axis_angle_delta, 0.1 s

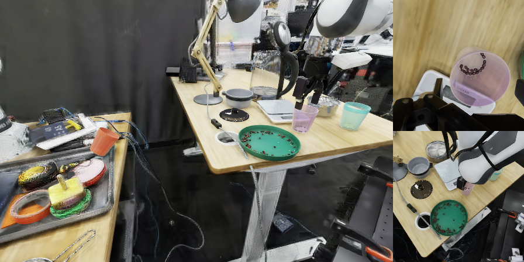R 409 -153 89, 0 0 -100, 20 98 0, 89. Camera 215 527 341, 65 -58 -49, -67 -74 -1

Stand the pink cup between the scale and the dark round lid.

position: -0.3 0.1 -3.3; rotation: -0.38 0.80 0.46 0.4
